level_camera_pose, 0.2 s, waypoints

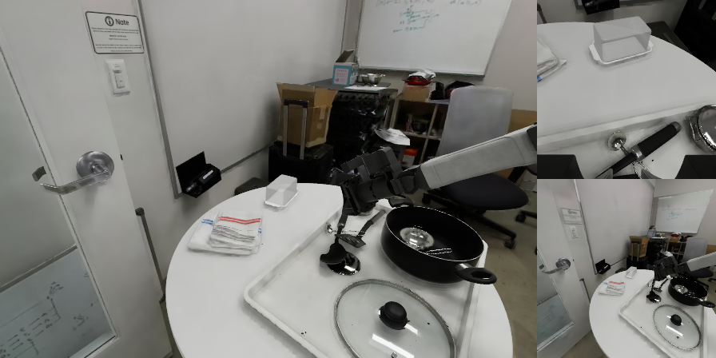R 252 464 686, -41 62 67, 81 -8 58, 30. Camera 579, 1 46 89, 100 -1 0
R563616421459562567581492558030

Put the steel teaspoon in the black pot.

R559618422465564569588498547030
